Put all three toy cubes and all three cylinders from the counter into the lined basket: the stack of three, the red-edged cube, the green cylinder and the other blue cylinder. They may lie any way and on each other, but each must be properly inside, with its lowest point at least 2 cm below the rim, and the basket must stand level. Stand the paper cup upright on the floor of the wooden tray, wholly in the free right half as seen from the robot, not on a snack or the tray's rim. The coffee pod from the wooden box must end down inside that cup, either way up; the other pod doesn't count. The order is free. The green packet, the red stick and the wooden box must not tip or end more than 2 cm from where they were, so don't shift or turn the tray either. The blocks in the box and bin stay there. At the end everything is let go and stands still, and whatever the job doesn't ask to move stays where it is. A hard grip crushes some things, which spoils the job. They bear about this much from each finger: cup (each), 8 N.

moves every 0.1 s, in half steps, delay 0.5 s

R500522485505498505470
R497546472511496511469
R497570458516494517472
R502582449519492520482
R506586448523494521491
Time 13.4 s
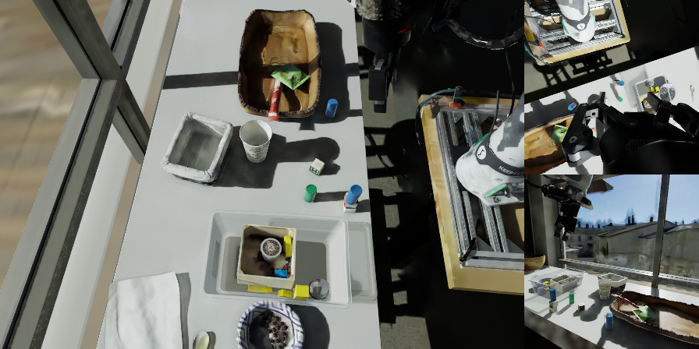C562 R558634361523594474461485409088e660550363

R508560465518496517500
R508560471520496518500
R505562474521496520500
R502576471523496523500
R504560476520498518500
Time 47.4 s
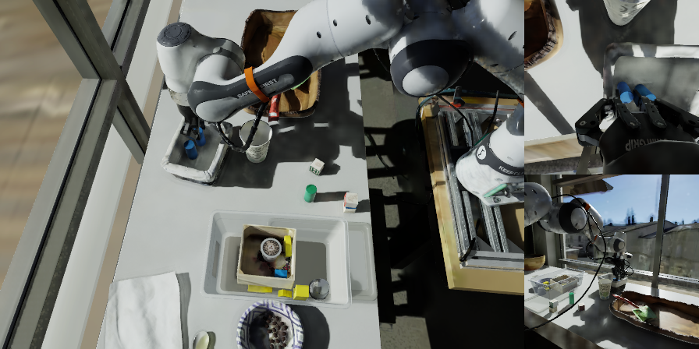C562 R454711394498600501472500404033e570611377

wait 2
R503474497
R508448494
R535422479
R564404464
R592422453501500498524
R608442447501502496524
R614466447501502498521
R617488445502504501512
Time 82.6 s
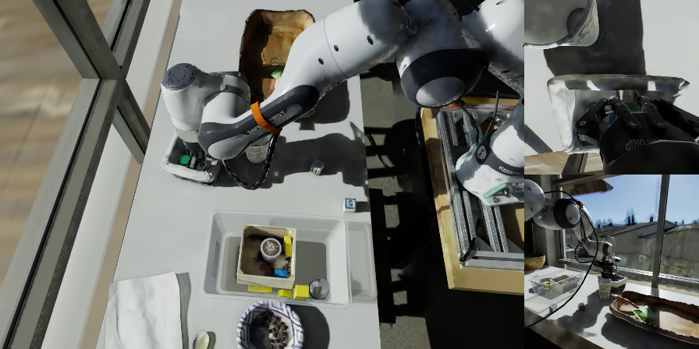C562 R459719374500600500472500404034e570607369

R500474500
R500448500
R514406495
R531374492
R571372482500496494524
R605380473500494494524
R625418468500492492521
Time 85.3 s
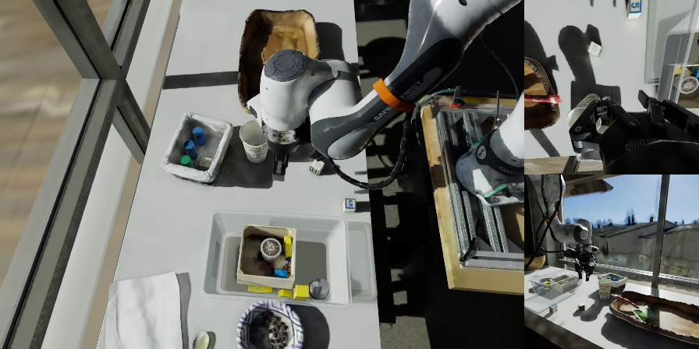C562 R515696357502600499486499401057e608560364

R561488475501496504500
R570490472501494504500
R553490475
R555492474499496504500
R558494470499496504500
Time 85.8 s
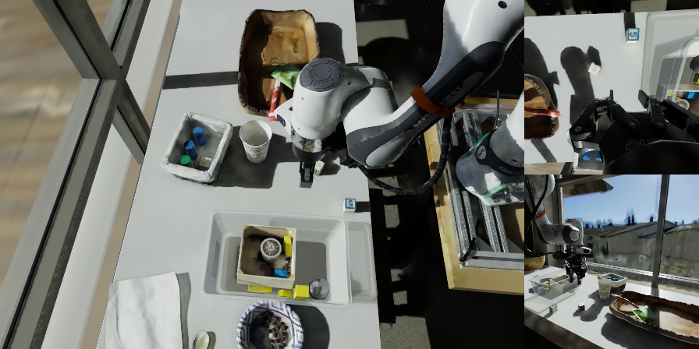C562 R528697353502600500490500401057e617555363

R567498467
R547494472
R543504472499498504500
R534512474
R533520472498500506500
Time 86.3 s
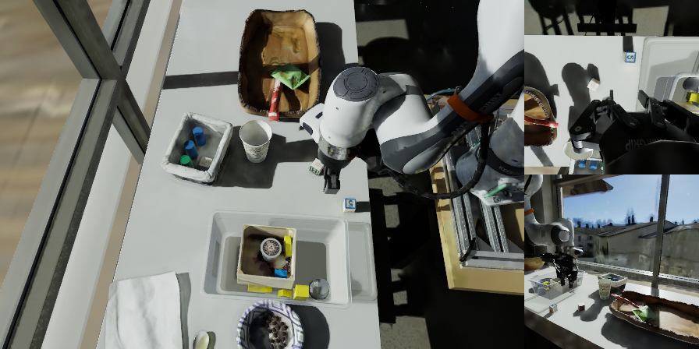C562 R544698349502600501494501400057e626552361

R526520472
R518514474497502503500
R502512478
R491512481497504503500
R484512481499504504500
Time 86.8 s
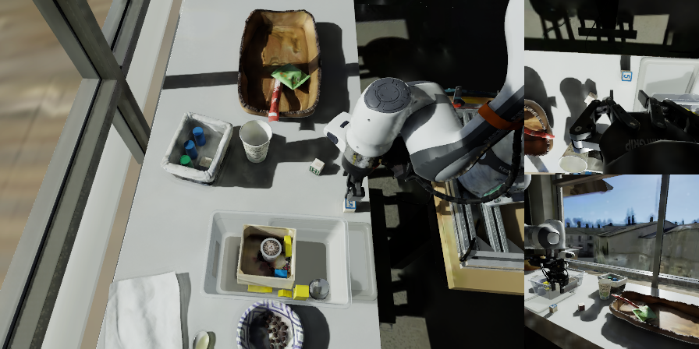C562 R556702346502600501498501400057e631551360

R481514480499506504500
R481518480
R478520481
R478520481
R476516483
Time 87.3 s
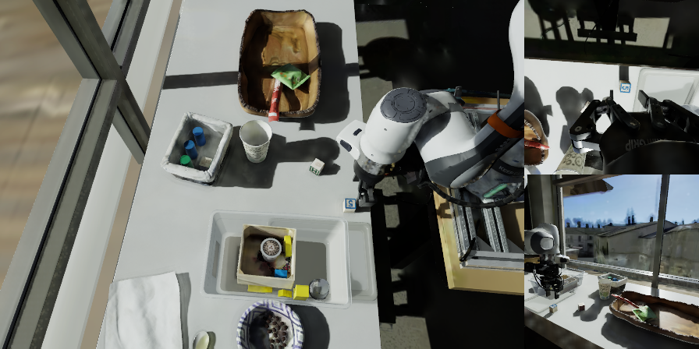C562 R561705346502600501499501400057e631551360

R474510482
R473506484
R473502484
R471500486
R471500486
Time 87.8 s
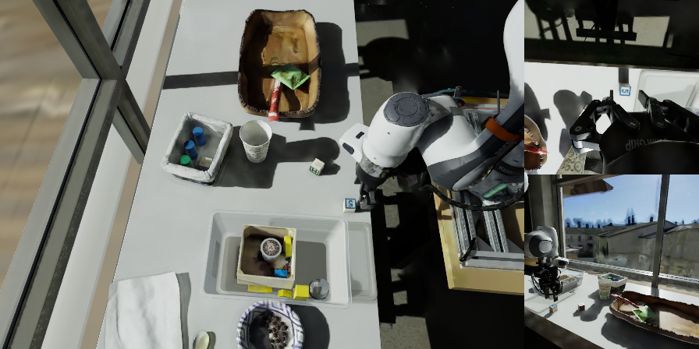C562 R562709345501600500498500400057e629551360

R473500486
R478502490
R485504496
R494504500
R499502504
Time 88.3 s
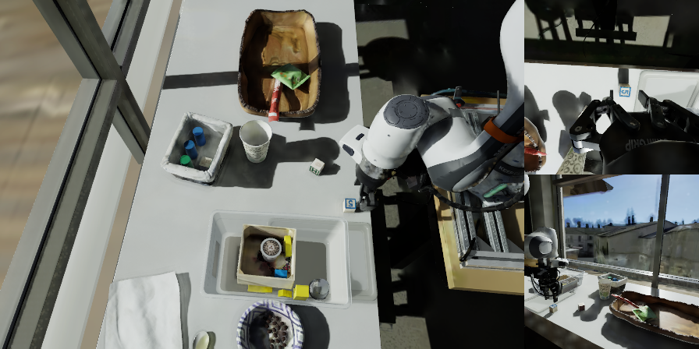C562 R561709344500600500498500400057e627552360

R501500504
R503496503
R504496501
R504496501
R504496501
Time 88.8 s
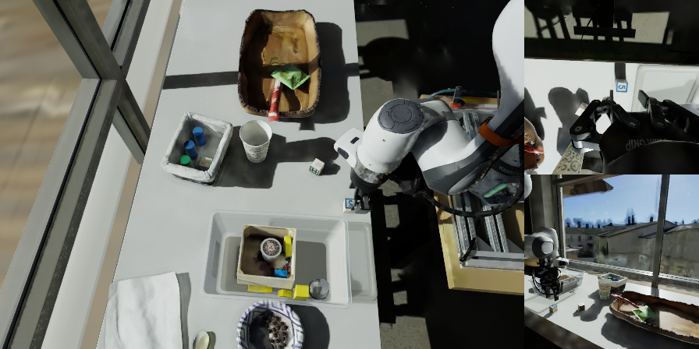C562 R558709343500600500497500400057e625552359

R504496501
R503496503
R503496503
R503496503
R503496503
R504496501
R506498502
R506498502
R504500501
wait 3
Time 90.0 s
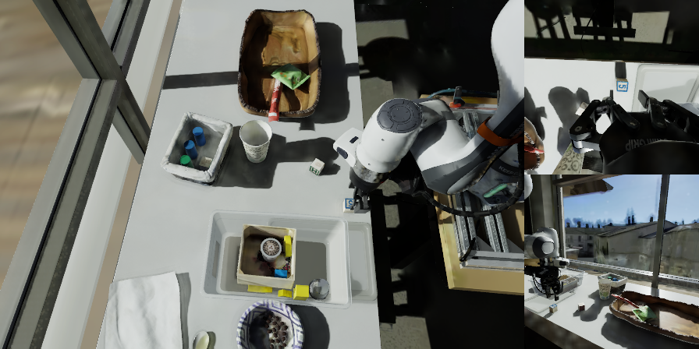C562 R558709343500600500497500400057e625552360

R500520500
R500536500
R498548499
R495550496
R491550493
R488546492
R484542489
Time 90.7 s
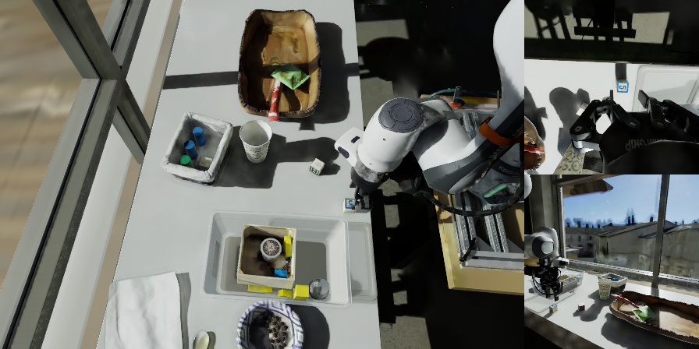C562 R559709343500600501498501400057e624553360

R482538489
R482536489
R482536489
R482536491
R482530491
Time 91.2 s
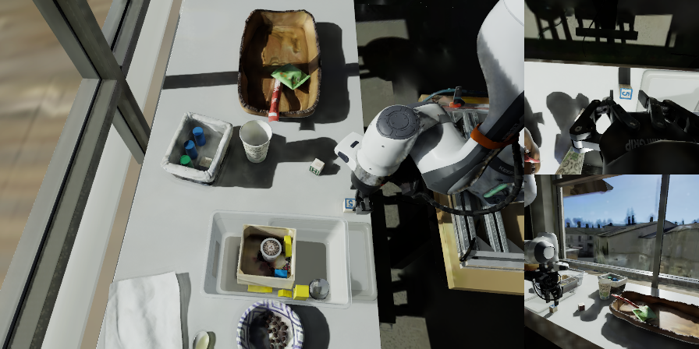C562 R561715344501600501498501400057e619554360

R482524491
R482520491
R482516489
R486514492498502501460
R491512493498500499460
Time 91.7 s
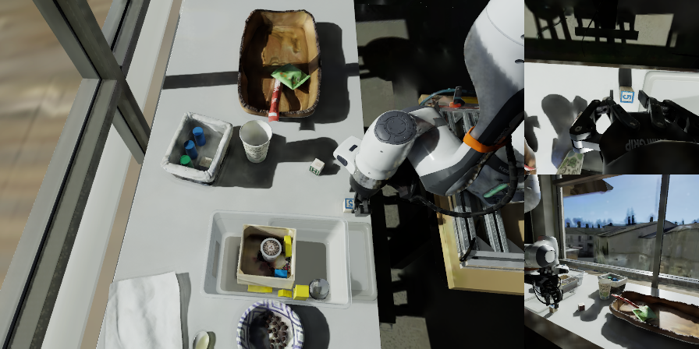C562 R560719344502600501498501400057e614556359

R495506496498500499460
R498502499500500500460
R500498500500500500464
R502496501500500500470
R502496501500500500470
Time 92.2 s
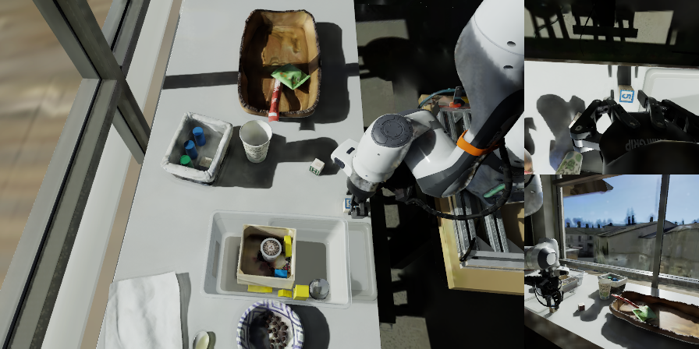C562 R558721343501600500497500400045e611558359

R502496501500500500470
R502496501
R502496501
R502496501
R502496501
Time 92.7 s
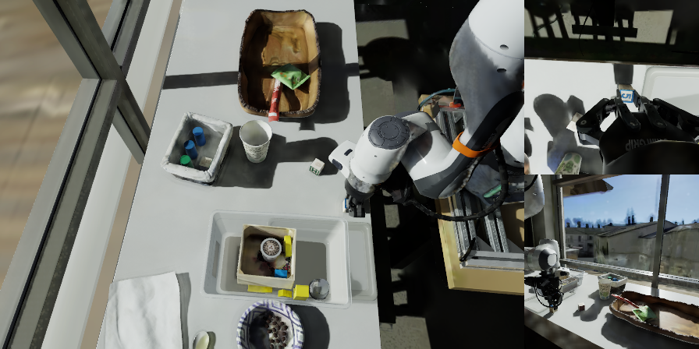C562 R558722343501600500497500400030e610559359

R501496502
R501496502
R501496502
R501496502
R504498501
R504498501
R504500501
R504500501
R504500501
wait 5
R498470501
R495442503
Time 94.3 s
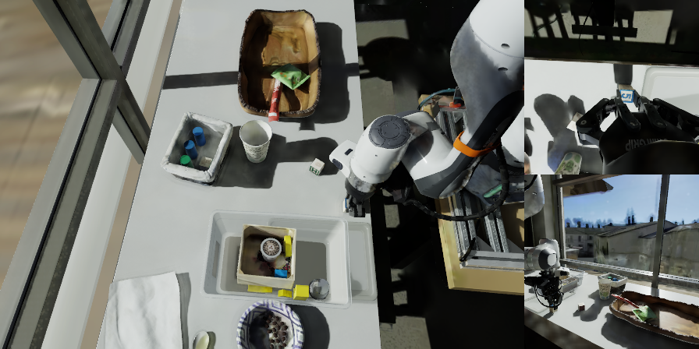C562 R558722343500600500497500400030e612558359

R476402512
R456372523
R423370539499502502490
R395380548499506502490
R389416548498506501490
R393452543496506499490
R398480540495504496490
R418498527495502495490
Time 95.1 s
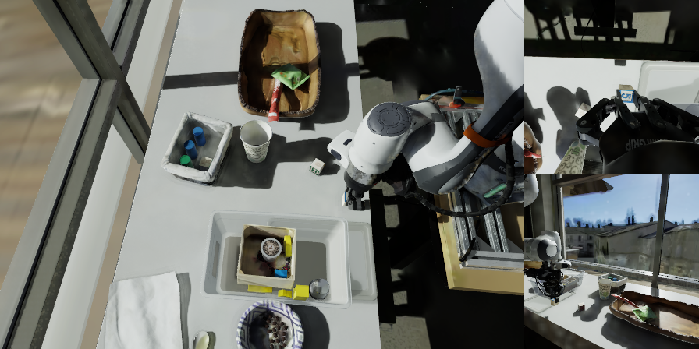C562 R551705346500600501495501400030e622553361

R414506526495502495490
R410506527495502495490
R400504532495502495490
R411506527
R408506531497502497490
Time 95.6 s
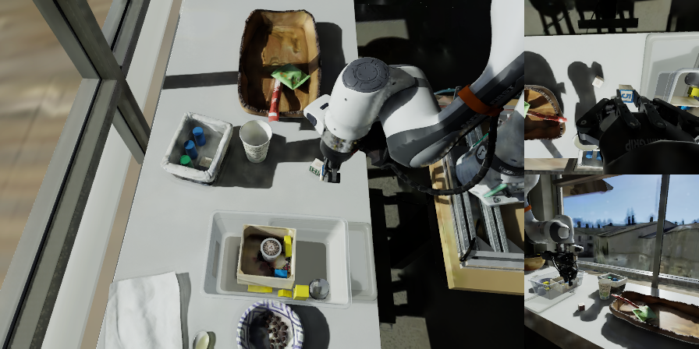C562 R535693355498600502489502401030e626552362

R406506532
R399504536497502497490
R412508532
R408508533497502495490
R405510534
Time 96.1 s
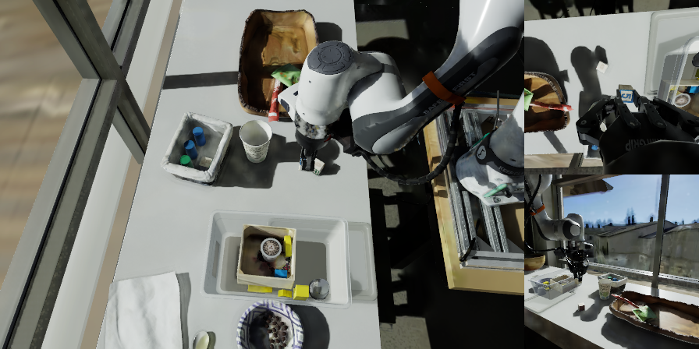C562 R524691360499600501486501401030e619554364

R396506538497502497490
R410510531
R408510533497500497490
R405512534497502495490
R397508536
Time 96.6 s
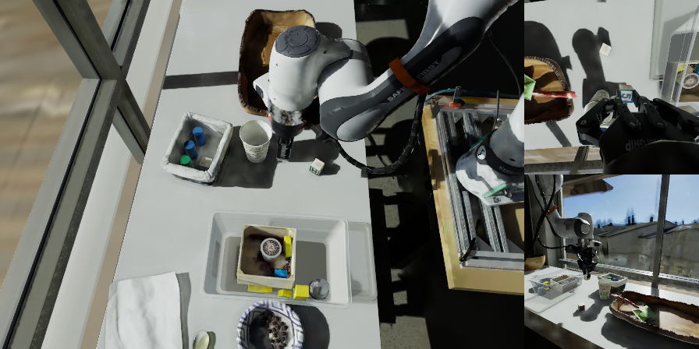C562 R509687366499600501482501402030e610558366

R408512531
R404514532497502497490
R402516533
R394516537497502497490
R408518531
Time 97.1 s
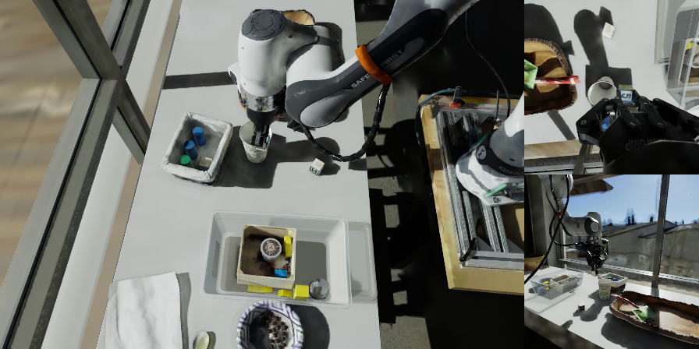C562 R497685372499600501478501402030e603563368

R407534530497502497490
R405550530497504497490
R398560532496504499490
R412558525
R426578519
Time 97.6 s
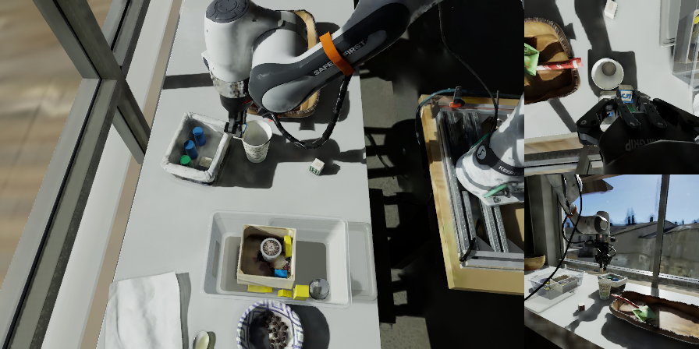C562 R482682379500600502475501403030e593571370

R439594512
R443610509
R453598506
R462602504
R469598500
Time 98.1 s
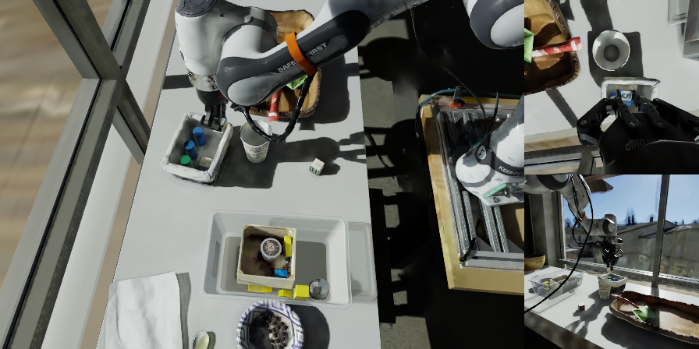C562 R470686385499600502472501404030e584581372

R473594499
R473584499
R476578497
R478568498
R478562498
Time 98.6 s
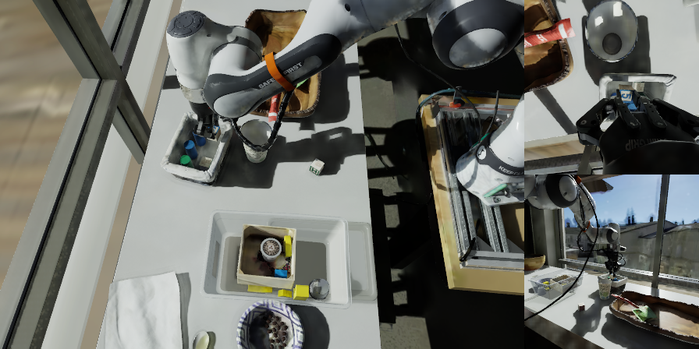C562 R466701386502600501471502404030e577592373

R480554499
R480550499
R480550499
R482550499
R482550499
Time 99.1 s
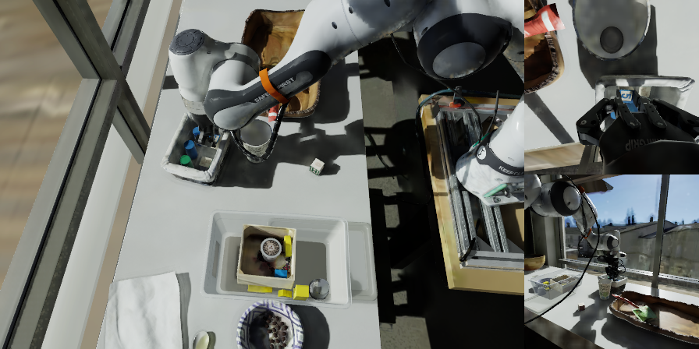C562 R465710386502600501471501404030e574597374

R482550499
R482544499
R482538497
R482534497
R484532498
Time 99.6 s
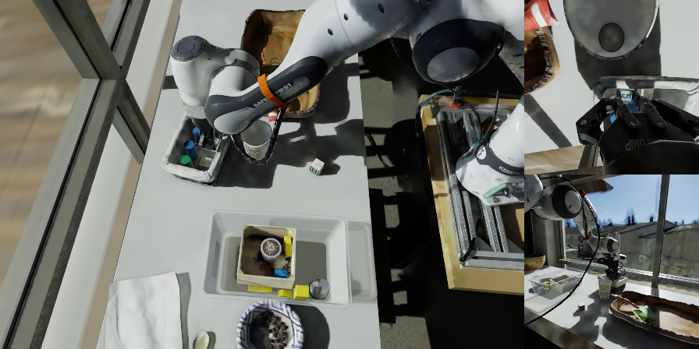C562 R465713386502600501471501404030e574599374

R484530498
R484532498
R486530498
R490522499
R492510498
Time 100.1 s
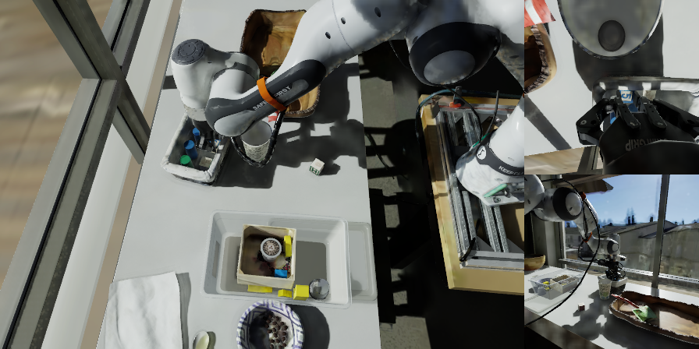C562 R465715386502600501471501404030e573601374

R495500496
R499494498
R502494499
R506496502
R506498502
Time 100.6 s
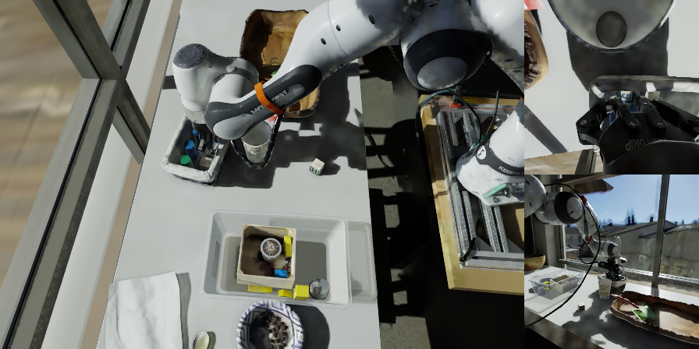C562 R463719386500600500473500404030e572603374

R506498502
R506498500
R506498500
R506498500
R506498500
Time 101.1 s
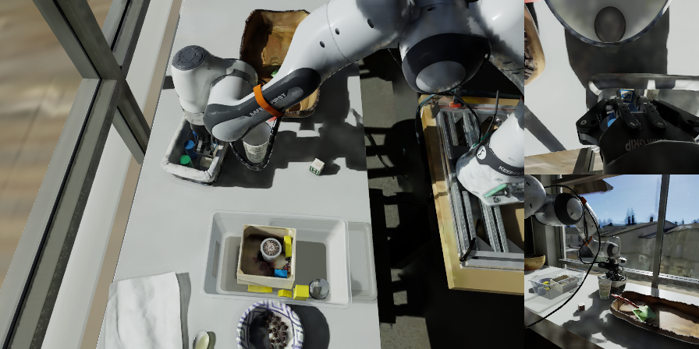C562 R462719386500600500473500404030e572604373

R506498500
R506498500
R506498500
R506498500
R506498500
R504498499
R504498499
R504496499
R502496499
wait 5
R500502500500502500514
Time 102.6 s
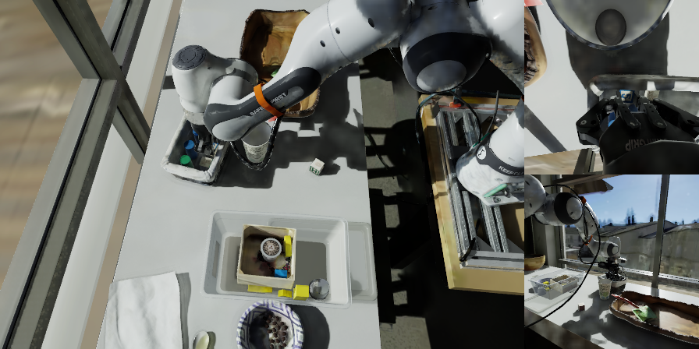C562 R463718386500600500473500404030e572604373

hold
hold
R498500499500500500496
R498500499500500500490
R498500499500500500491
hold
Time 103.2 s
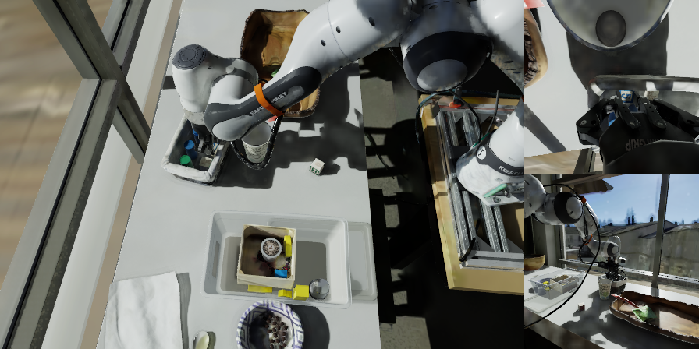C562 R463718386500600500473500404039e572603373

hold
hold
hold
hold
hold
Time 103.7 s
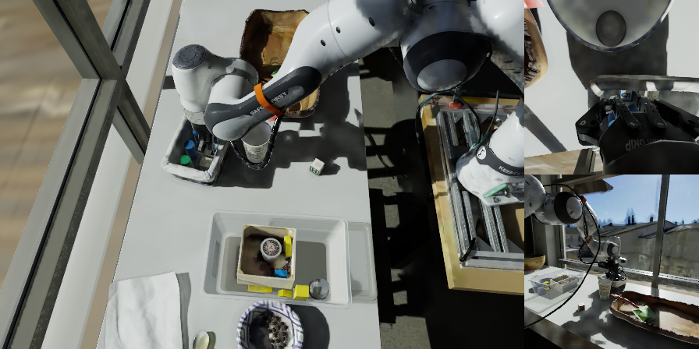C562 R463718386500600500473500404034e572603373

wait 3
R498474501
R498448501
R511408499
R524376496
R561372490500506500524
R598382484501512498524
R622420478499516498521
R636454475499518498513
R634478475500518500500
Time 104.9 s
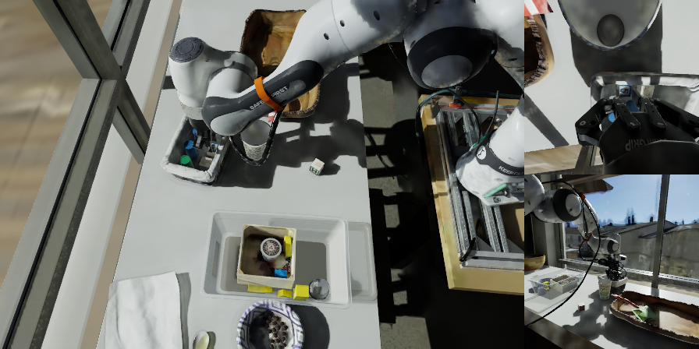C562 R462709386500600500473500404034e575597373

R598494482501514502500
R594500482501512504500
R592502482501514504500
R600502482500516506500
R578500486502512507500
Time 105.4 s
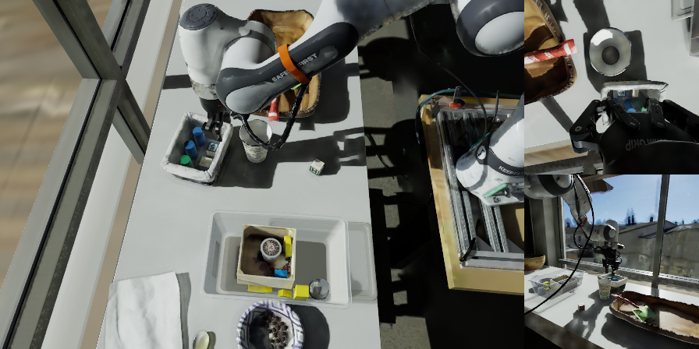C562 R478693383502600499466500406057e585580372

R581498485502512507500
R585496484502514507500
R596498483502516507500
R575496490502512507500
R578496488502512507500
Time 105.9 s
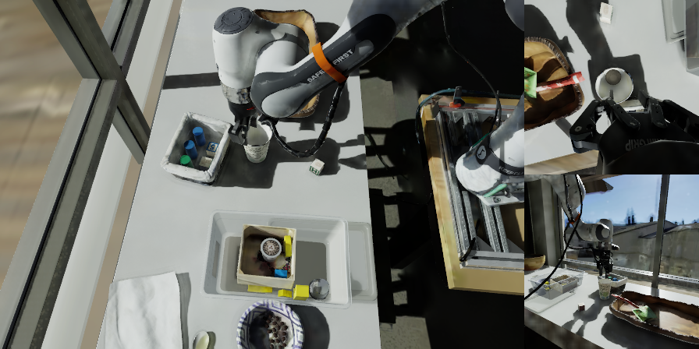C562 R495694380504600499459500409057e596569370

R582494489502514507500
R591496486502516507500
R572496489502512509500
R574500487502514509500
R578506486502516509500
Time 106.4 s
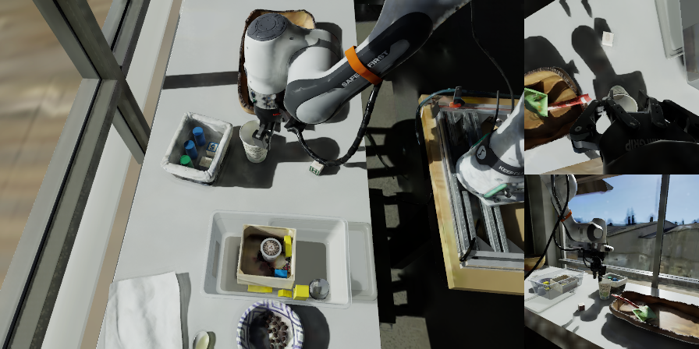C562 R509694378504600499453501412057e605562369

R587512485502518509500
R568510488502514509500
R559520489500512508500
R548528492500508508500
R543534493500508506500
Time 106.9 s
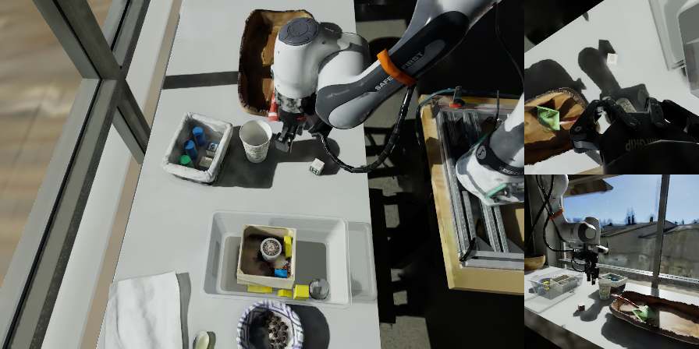C562 R523695375504600499447502416057e613557367

R537536494500508506500
R527528493502506507500
R514526495502504509500
R503524497502504509500
R498522499502504507500
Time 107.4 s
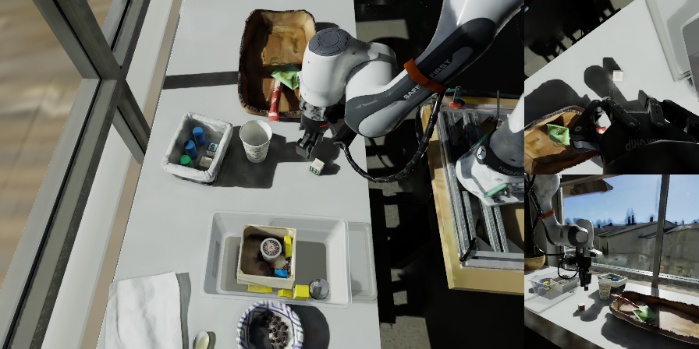C562 R535701373504600499442502418057e618555367

R494524500500502506500
R492526500500502506500
R491526502500502506500
R491528502500502506500
R491520502500502506500
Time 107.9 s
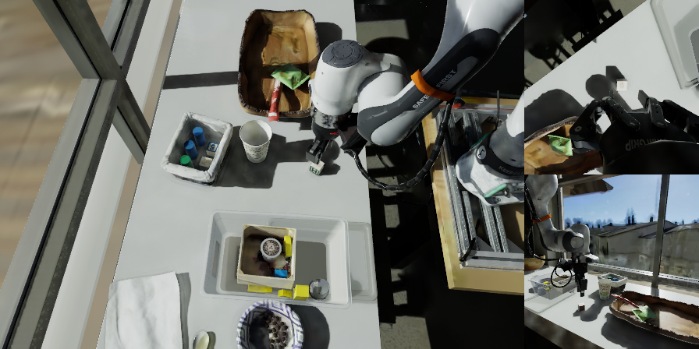C562 R539705372503600499441501419057e618555366

R489516501500502506500
R489510501500502506500
R489506501500502506500
R489506501500502506500
R489506501500502506500
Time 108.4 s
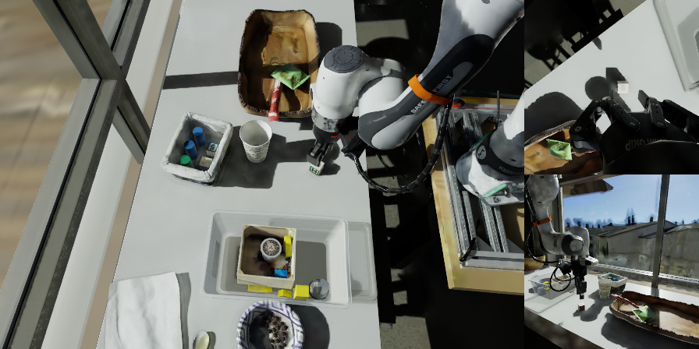C562 R540708372503600499441501419057e616556367

R491506502
R494504500
R496502499
hold
hold
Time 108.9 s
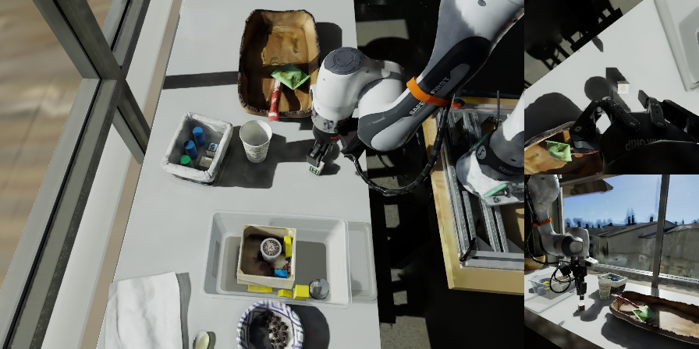C562 R539708373502600499440500420057e615556367

hold
hold
R499520502500498500500
R499536502500496500500
R499548502
